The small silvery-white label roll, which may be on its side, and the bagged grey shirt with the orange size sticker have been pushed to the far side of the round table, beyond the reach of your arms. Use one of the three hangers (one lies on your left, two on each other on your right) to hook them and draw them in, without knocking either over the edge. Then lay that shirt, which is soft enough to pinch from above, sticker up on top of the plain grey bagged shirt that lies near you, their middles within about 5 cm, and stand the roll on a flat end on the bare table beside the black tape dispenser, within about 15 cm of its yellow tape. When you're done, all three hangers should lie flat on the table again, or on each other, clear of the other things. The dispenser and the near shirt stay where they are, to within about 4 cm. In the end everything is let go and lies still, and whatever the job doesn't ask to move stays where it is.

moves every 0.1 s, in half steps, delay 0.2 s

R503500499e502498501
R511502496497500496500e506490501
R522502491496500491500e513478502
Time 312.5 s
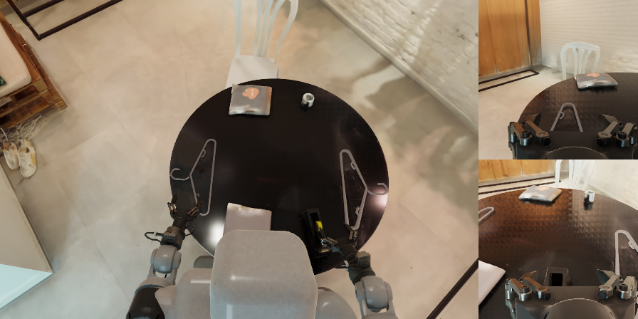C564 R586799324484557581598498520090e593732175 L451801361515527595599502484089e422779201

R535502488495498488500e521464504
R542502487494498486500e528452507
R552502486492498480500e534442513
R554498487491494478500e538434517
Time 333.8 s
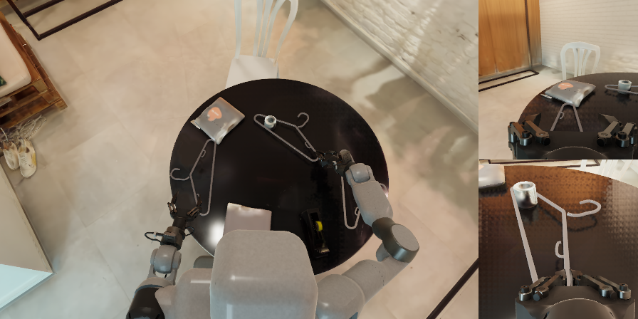C564 R590841422465565568588499547009e618751289 L451801361515527595599502484089e422779201

R500504437
R503506436
R500502433502500501492
R501504440
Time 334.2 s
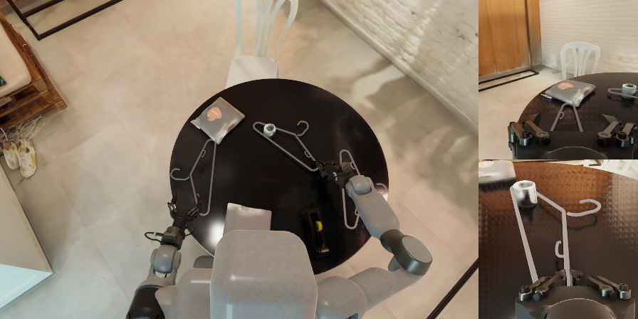C564 R589841411465564568588499547009e624748280 L451801361515527595599502484089e422779201

R503508436
R498504432502502501492
R499506439e518486455
R502508438e514486458
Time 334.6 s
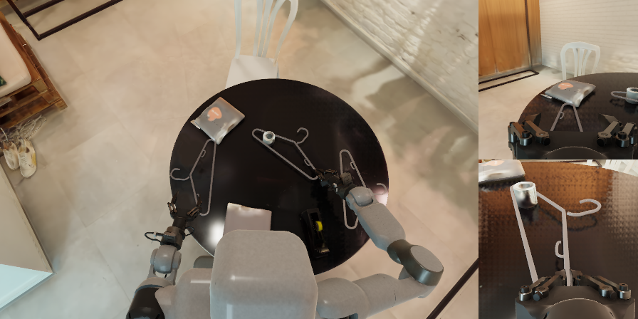C564 R587842399464562569588499547009e629745272 L451801361515527595599502484089e422779201

R501504440
R490494470
R482486509500500500492
R479460530504500504492
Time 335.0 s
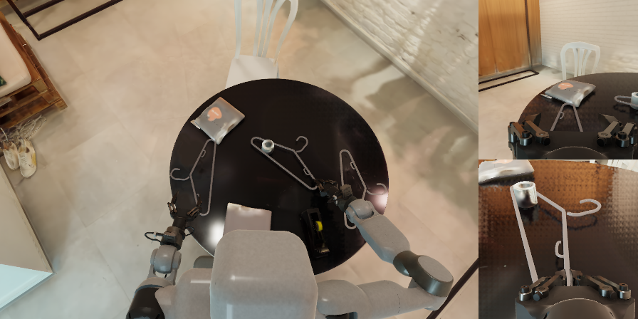C564 R586843388464562569588499547009e632742265 L451801361515527595599502484089e422779201

R479442532509502509492
R493442519509502509492
R503446508508500506492
R508468502
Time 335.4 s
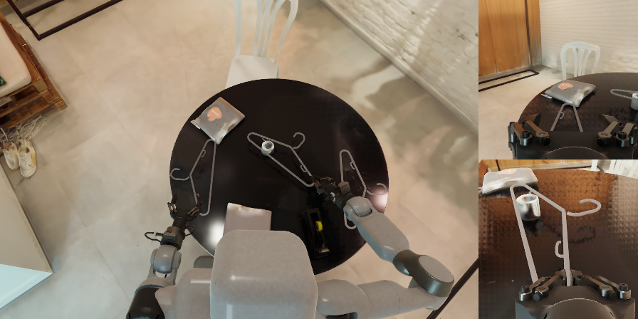C564 R581836391461559571588502547009e632741265 L451801361515527595599502484089e422779201

R508488502
R506496501
R504496502
R505496503
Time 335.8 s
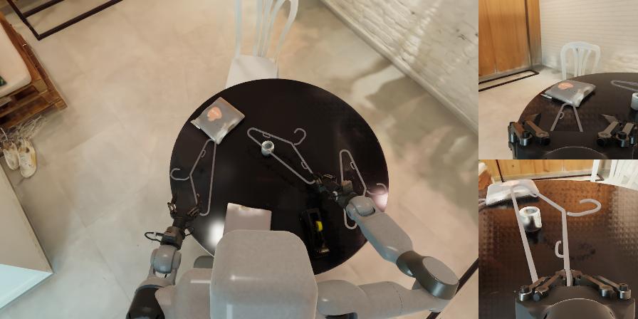C564 R581832392460557572588502547009e633739264 L451801361515527595599502484089e422779201

R505496503
R504498502
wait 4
R503502504500510500492
R504504504498520499492
R498508504496528498492
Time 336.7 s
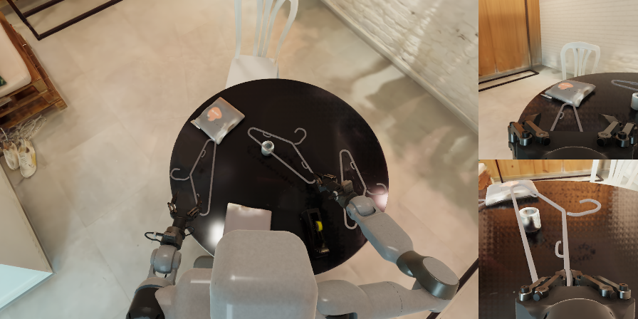C564 R582831393461556573589502546009e633739263 L451801361515527595599502484089e422779201

R495510506496534498492
R487514507496534500492
R484518505496532500492
R487532509494532499492
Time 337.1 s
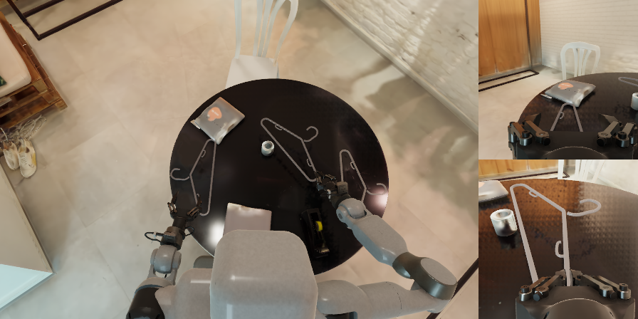C564 R586833394480559579597500524009e632742264 L451801361515527595599502484089e422779201

R484546510492534498492
R482548509494526499492
R480544508495516502492
R489536504497508501492e477540506
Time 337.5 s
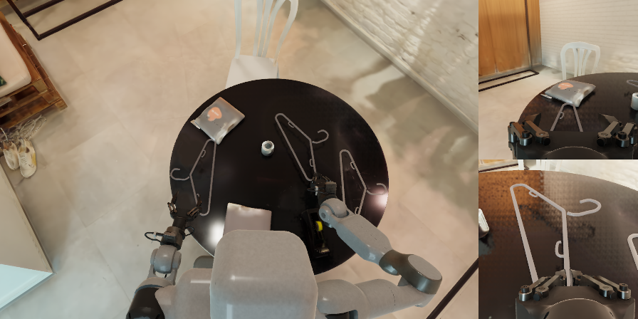C564 R586839395501562578600498500009e627750267 L451801361515527595599502484089e422779201

R492526503e482530500
R494516499499502502520
R494508499499500502520
R496502500500500500517
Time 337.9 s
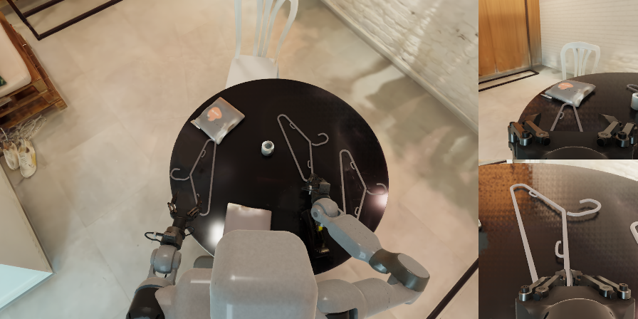C564 R585845396506563577600498494010e623757269 L451801361515527595599502484089e422779201

R496504500500500500505
R496502500
R496502500
hold
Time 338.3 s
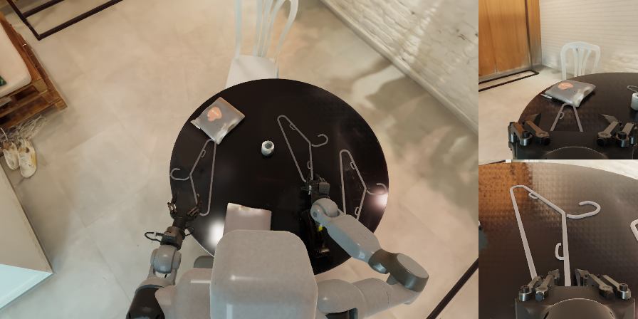C564 R585845396506563577600499493027e623758269 L451801361515527595599502484089e422779201

R496482498
R498462499
R497436505500498500540
R495422511500496500540
R483412521500494500540
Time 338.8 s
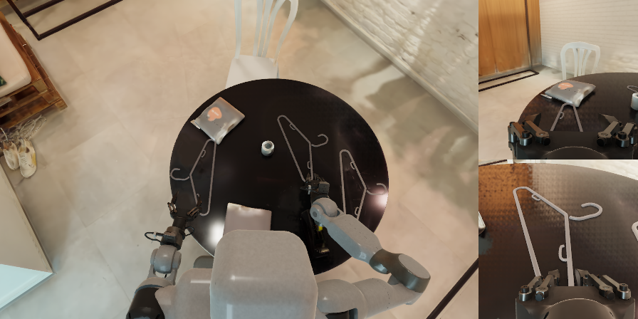C564 R583842395505564576600499494032e624756269 L451801361515527595599502484089e422779201

R475410523500494500533
R475422523500494500522
R482438518500496500511
R495466511
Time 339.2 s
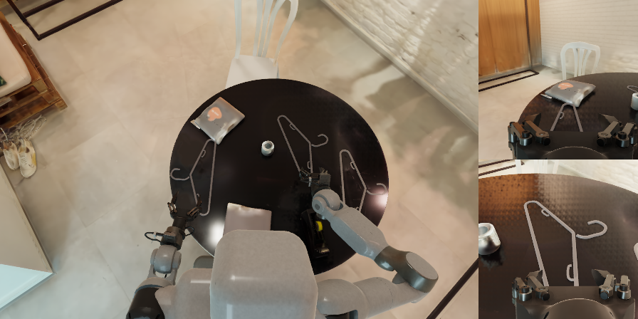C564 R579827398502566575600499498082e626752270 L451801361515527595599502484089e422779201

R499484506
R504496502
hold
hold
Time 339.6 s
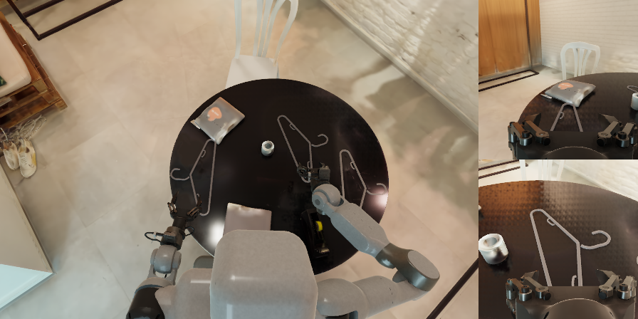C564 R577821400501566575600499499089e626750271 L451801361515527595599502484089e422779202

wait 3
L503504504e500504504
L507512517498498495500e502514519
L516526535496496489500e504528538
L528540552495496484500e504540558
L542554568492496480500e505548579
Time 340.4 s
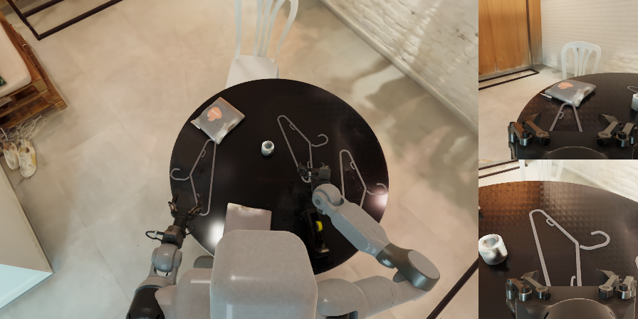C564 R578821400501566575600499499089e627750271 L452802363514527595599500485089e422781205

L553560582490496479500e507552597
L567564594487498480500e507552615
L579566602484500483500e508546631
L587564608482502487500e508538645
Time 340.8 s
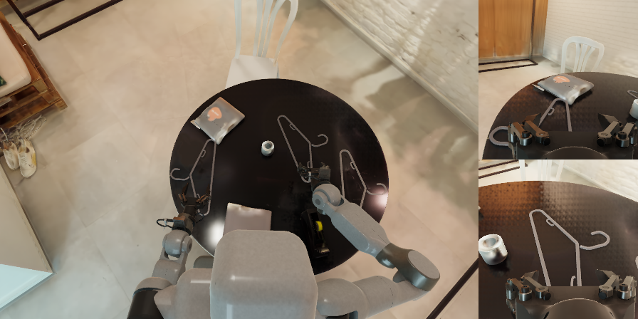C564 R578821400501566575600499499089e627750271 L460811377515531594598485489089e423790221

L591558613482504491500e510526655
L586552614481504497500e509512661
L577544614480504504500e508496663
L561534611482502509500e508480663
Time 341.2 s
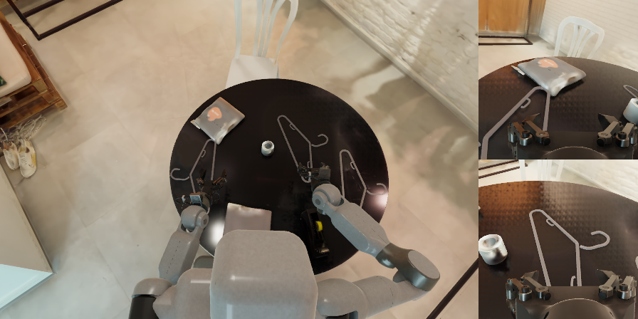C564 R578821400501566575600499499089e627750271 L477823399519541589596475491089e424796249

L542524608484500514500e507466656
L520514604484500519500e505454646
L497502599485496521500e506444635
L476490593488494523500e505440619
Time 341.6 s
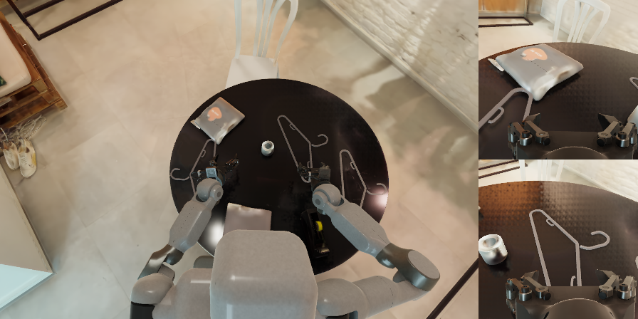C564 R578821400501566575600499499089e627750271 L488829420517553583598480493089e426792280

L468482582491494522500e503438602
L457476572493492519500e502440586
L457474559496492518500e503448566
L461478543497492514500e501460547
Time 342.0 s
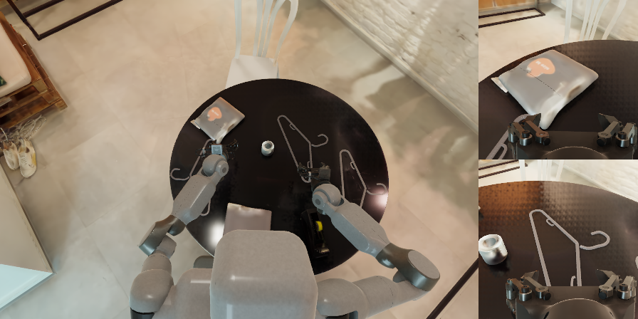C564 R578821400501566575600499499089e627750271 L484827438505561579600493499089e427781303

L477488524498496508500e502476528
L491496509e501490512
hold
hold
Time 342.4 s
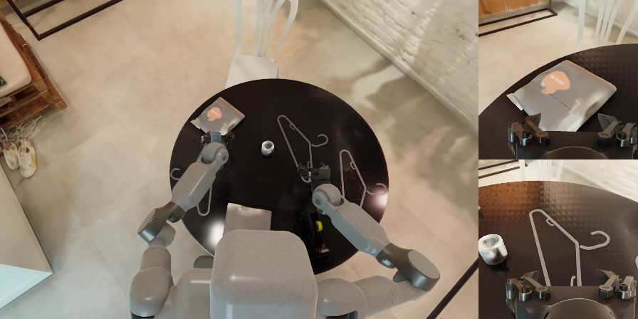C564 R578821400501566575600499499089e627750271 L477824445497562578600501503089e427774311

hold
hold
L498518521499498502463
L496536543499498502463
L494548553499498502473
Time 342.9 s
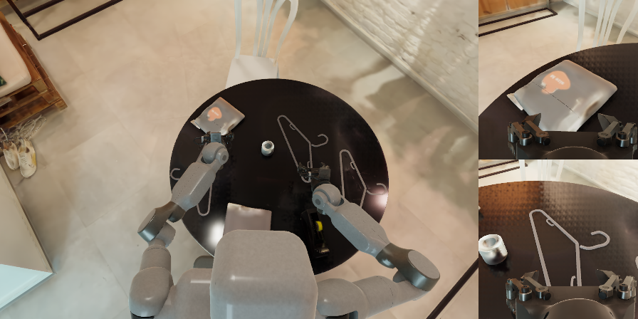C564 R578821400501566575600499499089e627750271 L477824446497563578600501503085e428773312

L487548549499498502491e530456544
L488540537e525458539
L488530532
L495530524
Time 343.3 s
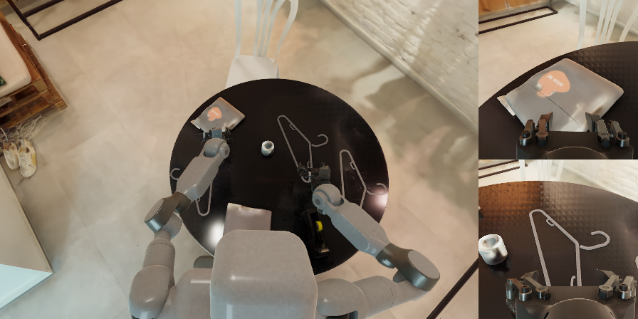C564 R578821400501566575600499499089e627750271 L477832455497563578600501504053e434768319

L495526520
L492522516
L495512511
L497512505
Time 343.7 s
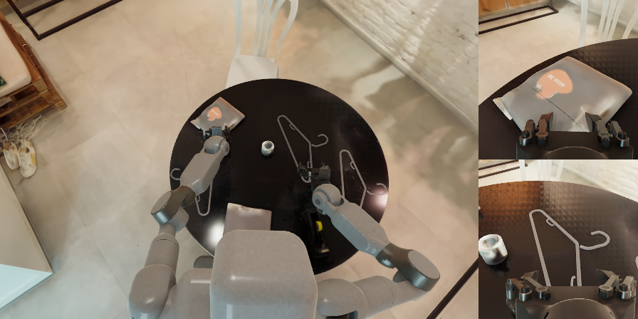C564 R578821400501566575600499499089e627750271 L477837460496563578600501504052e440763323

L499512506
L500516504
L499518502
L497520501
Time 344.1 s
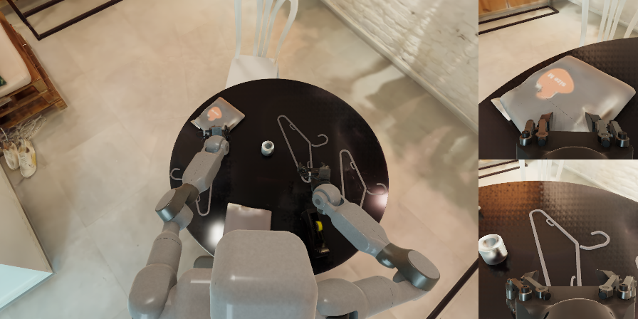C564 R578821400501566575600499499089e627750271 L476839462496562578600502504052e444761325

L496520498e513486509
L494518495497498501460
L493516492496500503460
L494516490496500503460
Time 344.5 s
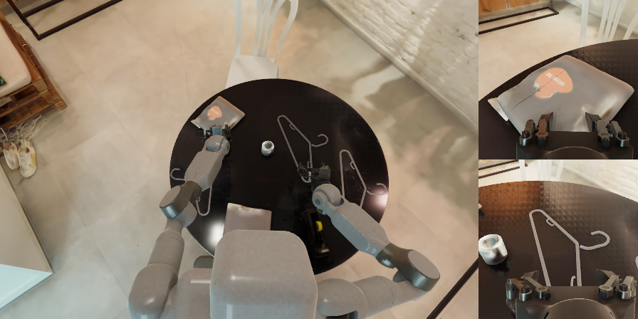C564 R578821400501566575600499499089e627750271 L477840464496562579600501504047e447759327

L500514491496500500477
L504514491496500500490
L504510493498500499491
L504508493498502499491
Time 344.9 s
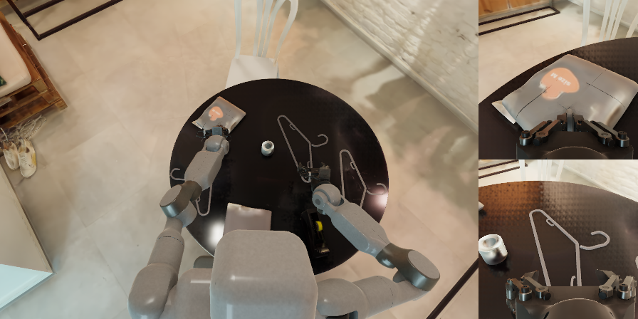C564 R578821400501566575600499499089e627750271 L476841463495562578600502504010e447758327

L501508494498502499491
L500508496
L500506496
L500506496
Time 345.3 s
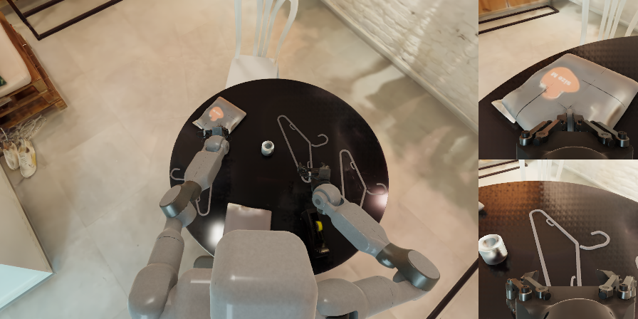C564 R578821400501566575600499499089e627750271 L476841463496563578600502504010e447758327

L500506496
L500506496
L499506497
L499506497
L499504497
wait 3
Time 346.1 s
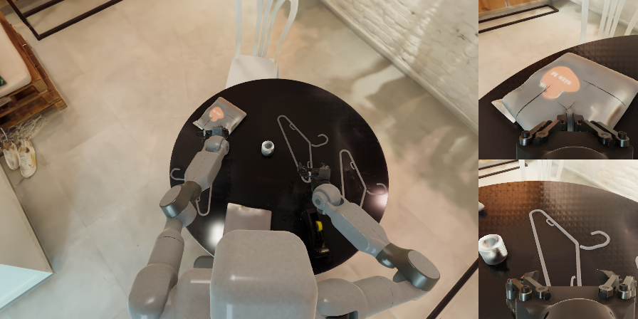C564 R578821400501566575600499499089e627750271 L476842463496563578600502504010e446759327

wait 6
L500478496
L501454494
L504424497
L512400504
L518386500507502499491
L519382494507500499491
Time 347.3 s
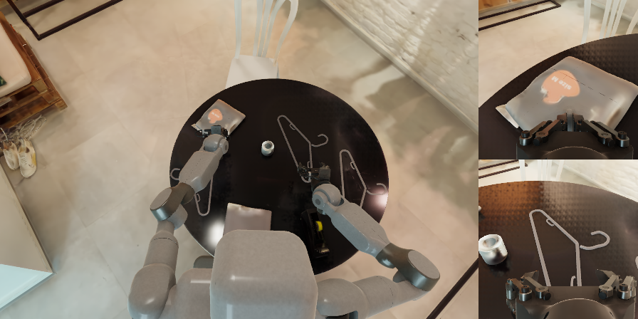C564 R578821400501566575600499499089e627750271 L475836459495565576600503504010e437760325

L520378483506500496491e442480500
L520374479506502496491e438474503
L515372479509504500491
L523374476507502499491
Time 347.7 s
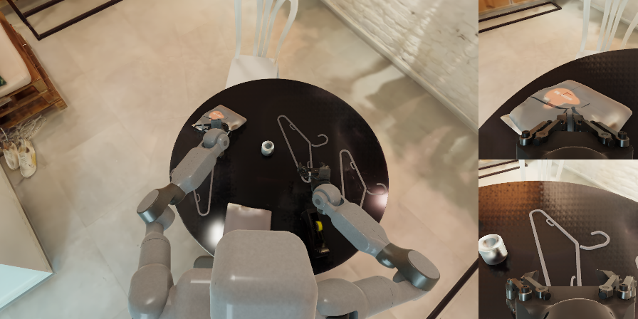C564 R578821400501566575600499499089e627750271 L476818454495566575600502505010e427760324

L519394480505502498491
L514410489508500497491e466458514
L502440501508498497491e470460514
L497460510508500502491
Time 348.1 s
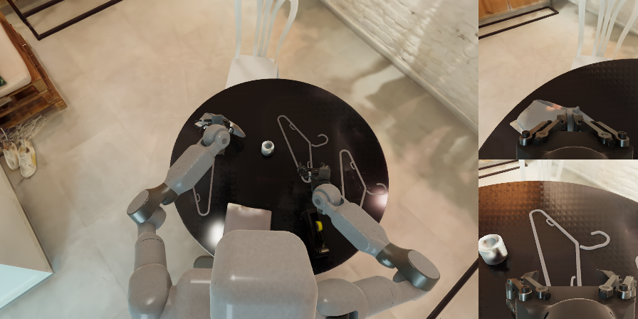C564 R578821400501566575600499499089e627750271 L479801448496566575600502504010e421757324

L501478507
L500478509
L500478509
L498478508
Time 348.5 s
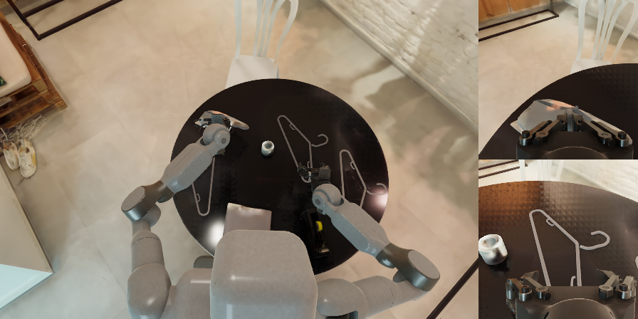C564 R578821400501566575600499499089e627750271 L480798447496565576600502504010e417753325

L498482508
L499488506
L498494504
hold
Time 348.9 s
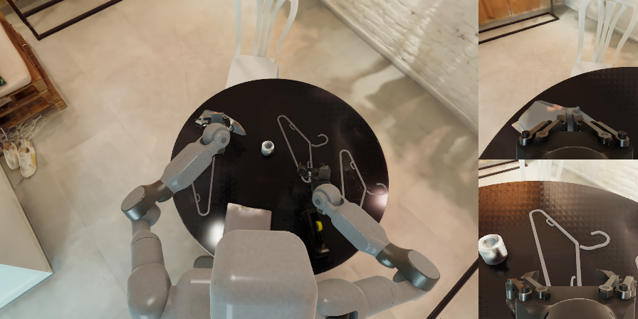C564 R578821400501566575600499499089e627750271 L479795448496563577600502504010e417753325

hold
L505496471500508500491
L509494442500514500491
L510498449500512500491
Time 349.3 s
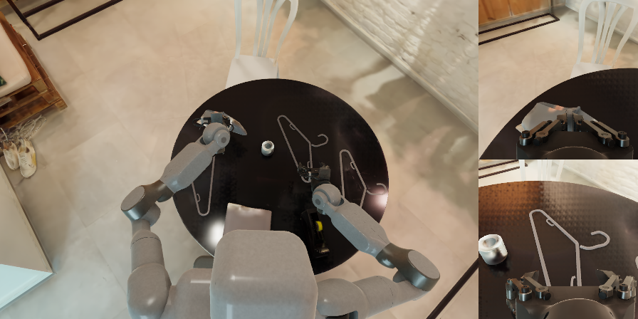C564 R578821400501566575600499499089e627750271 L479795448496563578600502503010e416753325

L518496446498514499491e449472490
L517494435498516499491e436462488
L512490428501518503491
L519496445502514501491
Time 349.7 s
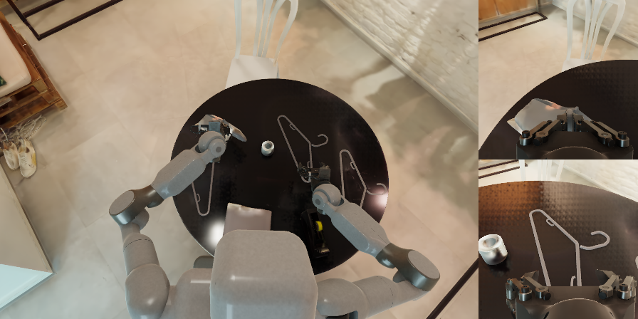C564 R578821400501566575600499499089e627750271 L481794437503564577600501495010e407752321

L519500440500514500491e458476486
L516500432498518499491e451466482
L515494425499520502491
L517496444500514500491
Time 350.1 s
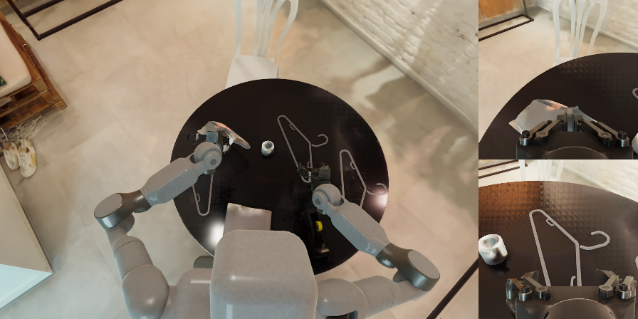C564 R578821400501566575600499499089e627750271 L483793425511563577599502485010e397747317

L521500441500514500491
L521502432500518500491e463468484
L523500422500520500491e460460482
L517498444499514502491
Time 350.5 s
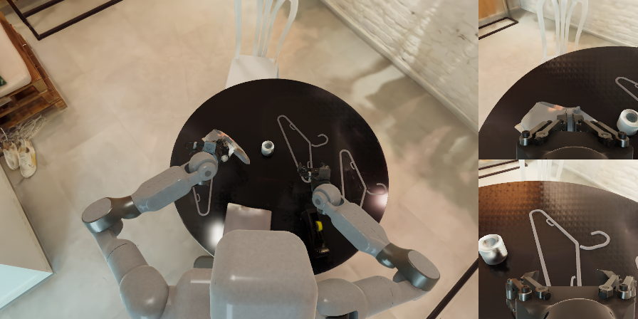C564 R578821400501566575600499499089e627750271 L486792413519563575597502475010e390744313

L521500444498514499491
L526502435498518499491
L527502424500520500491e473474482
L522504442499516502491e481470493
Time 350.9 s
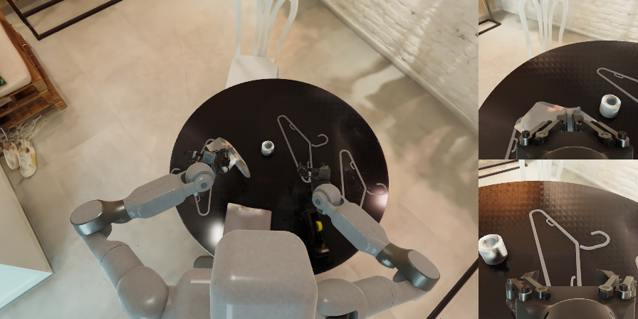C564 R578821400501566575600499499089e627750271 L489791401527563573593502464010e384739310

L522502446499516502491
L527502437500518500491
L531506424498520499491
L524506443497514501491e489482495
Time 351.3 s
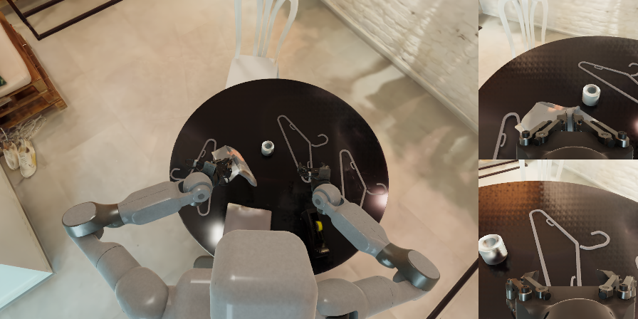C564 R578821400501566575600499499089e627750271 L494791389535563570589502454010e380735308

L523506445497516501491e490478497
L526500439500518500491
L530504428500520500491
L523504445500514500491
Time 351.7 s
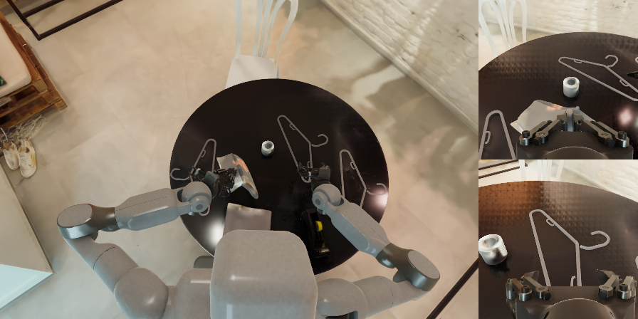C564 R578821400501566575600499499089e627750271 L499791377543563565583502444010e378732306

L521508444497514501491
L526506435497518501491e496480500
L531506424498522499491e495478502
L521502448500516500491
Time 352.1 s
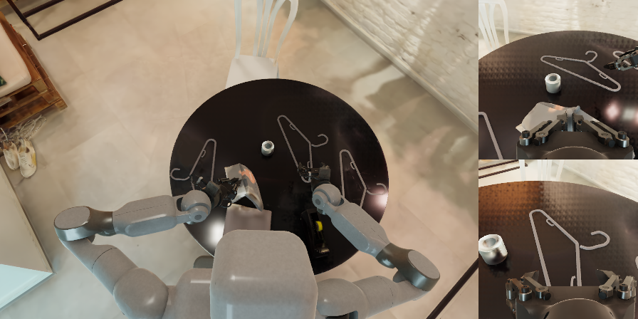C564 R578821400501566575600499499089e627750271 L504792365549563560576502435010e376732304

L521506445499514502491
L525506436500516500491
L530508421498520499491
L520508443497514501491e500486504
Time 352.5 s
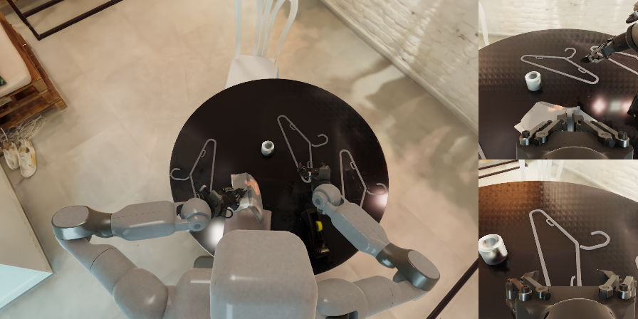C564 R578821400501566575600499499089e627750271 L508792354556563554568502427010e376729304

L508524448497512501491e497488501
L501538445500512500491
L497546438497512501491
L488554447496506500491
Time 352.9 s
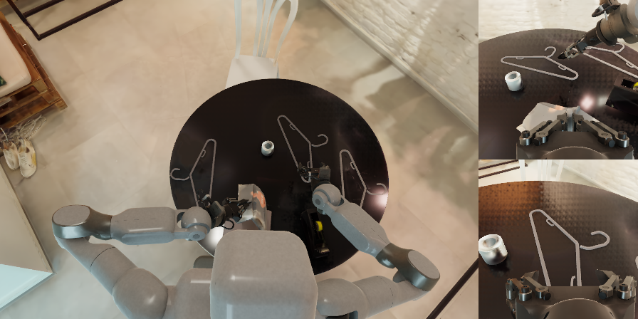C564 R578821400501566575600499499089e627750271 L511795342561563548560503420010e375728304

L478560460
L473564464
L473564469
L472566470
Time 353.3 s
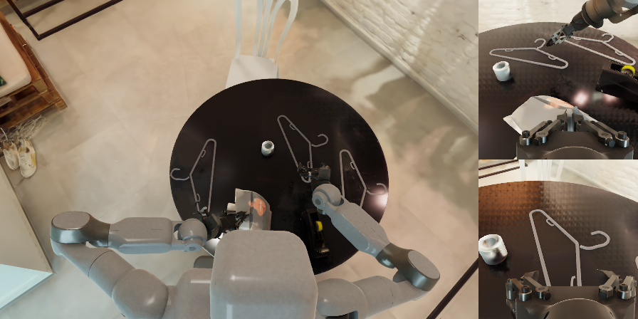C564 R578821400501566575600499499089e627750271 L509804334563562546557502418010e373731300

L472566470
L473566473
L475570474
L474574476
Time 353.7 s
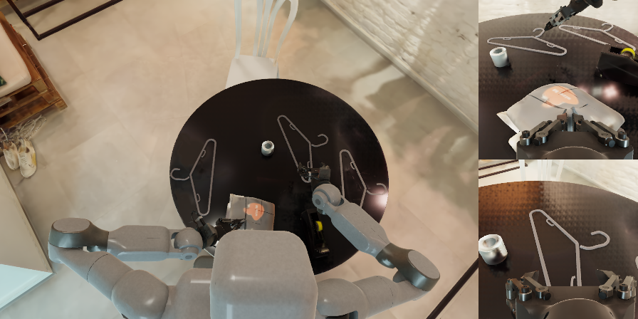C564 R578821400501566575600499499089e627750271 L504815329564562546557502418010e371733296

L478572478
L481566479
L484562479
L489540486499502502516
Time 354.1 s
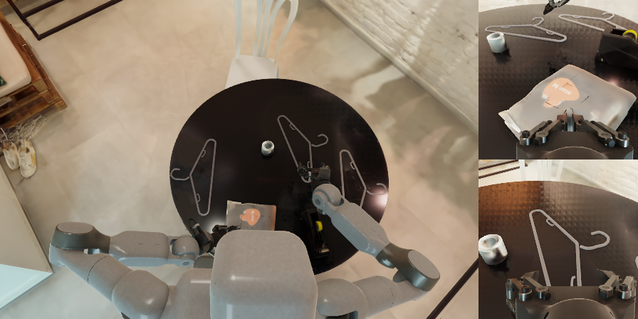C564 R578821400501566575600499499089e627750271 L500828326563562546557502418010e371736294

L494520490499502502516
L498508495497500501514
L496508494
L496508494
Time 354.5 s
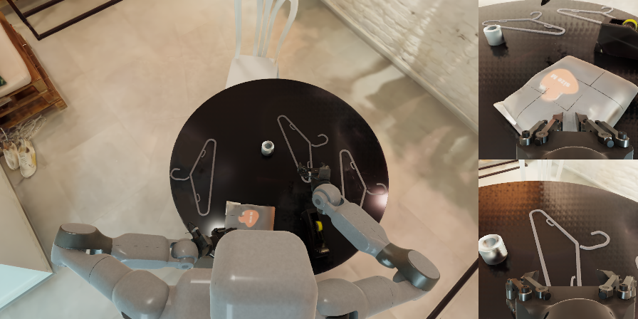C564 R578821400501566575600499499089e627750271 L499833325564562545557502418022e372738294

L496506494
L497506496
L494480495
L491454491
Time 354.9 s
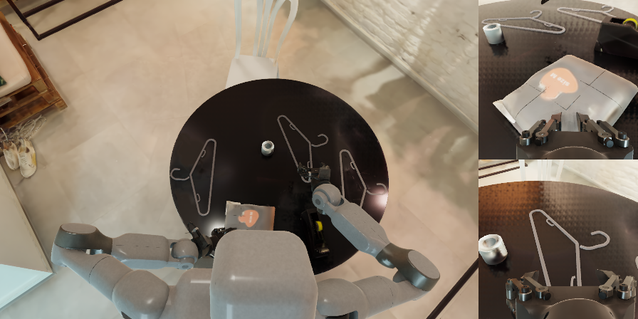C564 R578821400501566575600499499089e627750271 L499833324564563545557502418025e371738293

L487424491501500498540
L482408491501502498540
L468402493501500498540
L461396494502500496535
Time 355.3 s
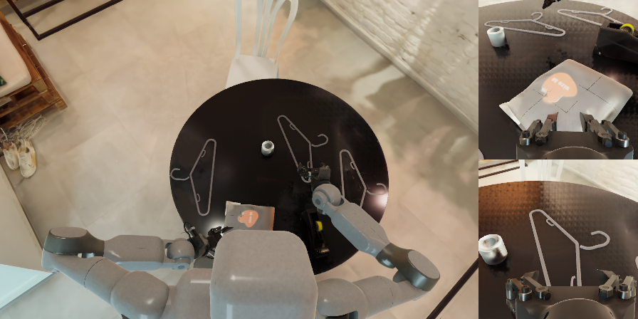C564 R578821400501566575600499499089e627750271 L495825322563564544557501418045e367732288

L463416493501500498523
L474432498503500499512
L489462499
L498482504
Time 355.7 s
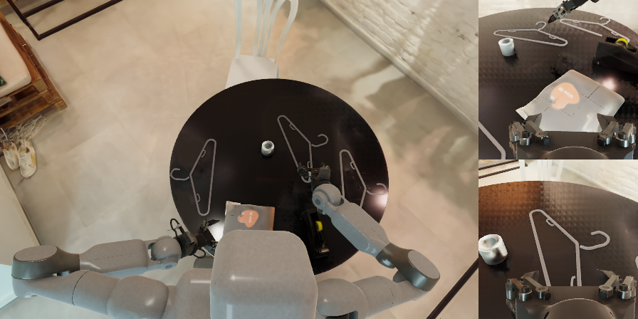C564 R578821400501566575600499499089e627750271 L487809320563564544557501418088e360721272

L504494502
L503494504
L503494504
L503494504
L504494502
L502496501
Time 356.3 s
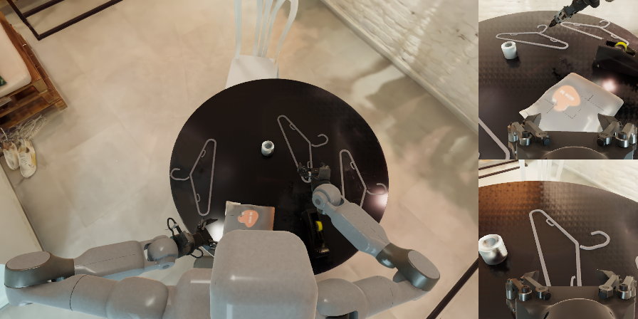C564 R578821400501566575600499499089e627750271 L486806320563564544557501418089e358719268

hold
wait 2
R473504509
R445506520497498501500
R420506527
